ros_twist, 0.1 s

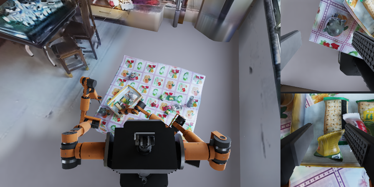R 468 213 54, 43 47 -77, 73 -68 0, 47. L 453 408 209, -2 1 -100, 1 -100 -1, 72. Camera -143 2 1418, 49 2 -87, 1 -100 -2

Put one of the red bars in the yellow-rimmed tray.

right_twist: {linear: {x: -0.009, y: 0.008, z: 0.057}, angular: {x: 0.00, y: 0.00, z: 0.00}}
right_gripper: {position: 0.048}
left_twist: {linear: {x: 0.000, y: 0.000, z: 0.000}, angular: {x: 0.00, y: 0.00, z: 0.00}}
left_gripper: {position: 0.072}
